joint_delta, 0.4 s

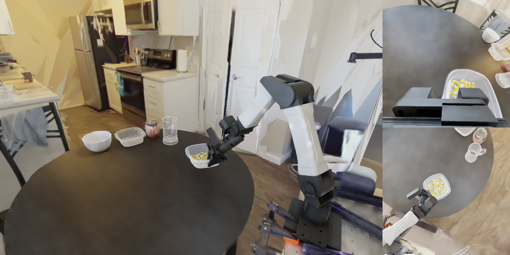R joints -27 118 61 -3 -42 -75, 422 -120 93, 63 43 -65, 74 -59 32, 14. Camera 52 578 625, 51 -76 -41, -83 -56 0

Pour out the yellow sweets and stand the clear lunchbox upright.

R597438447551601743486
